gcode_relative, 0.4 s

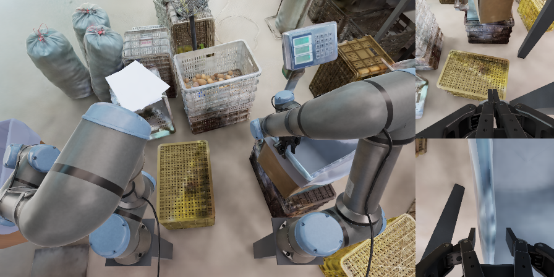R 381 -358 699, -40 -23 -89, 46 -89 3, 48. L 253 408 852, 15 -59 -79, -96 -28 3, 2. Camera -81 3 1733, 47 1 -88, -1 -100 -2

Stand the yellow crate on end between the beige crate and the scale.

T1 G91 G1 X2.2 Y0.9 Z21.2 A0.0 B0.0 C0.0 S47.8
T2 G91 G1 X0.0 Y0.0 Z0.0 A0.0 B0.0 C0.0 S1.4
